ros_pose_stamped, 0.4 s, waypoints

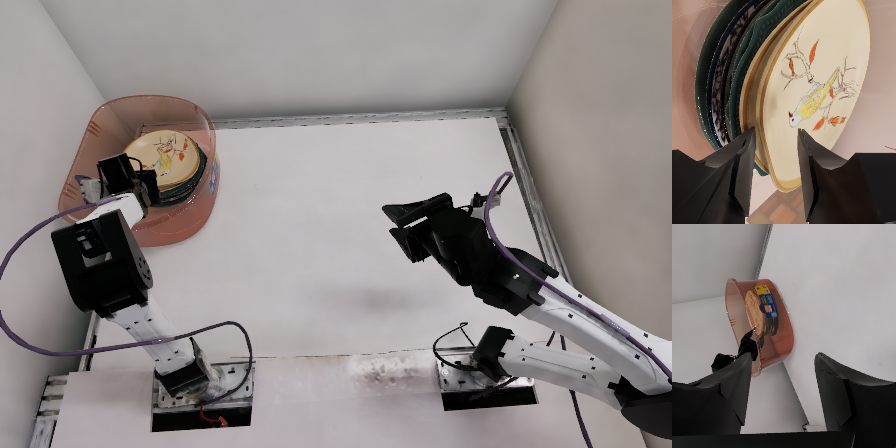R 237 -105 284, 85 27 -45, -36 -31 -88, 51. L 482 464 99, 67 34 -66, 70 0 71, 31. Camera -133 32 940, 49 -3 -87, -6 -100 0
right_pose: {position: {x: 0.2374, y: -0.1049, z: 0.2842}, orientation: {x: -0.731, y: 0.436, z: -0.347, w: 0.394}}
right_gripper: {position: 0.0507}
left_pose: {position: {x: 0.4818, y: 0.4637, z: 0.0987}, orientation: {x: 0.595, y: 0.690, z: 0.382, w: 0.154}}
left_gripper: {position: 0.0313}

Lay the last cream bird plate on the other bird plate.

right_pose: {position: {x: 0.2373, y: -0.1049, z: 0.2844}, orientation: {x: -0.731, y: 0.436, z: -0.346, w: 0.395}}
right_gripper: {position: 0.0502}
left_pose: {position: {x: 0.4550, y: 0.4625, z: 0.1166}, orientation: {x: 0.605, y: 0.697, z: 0.361, w: 0.136}}
left_gripper: {position: 0.0317}
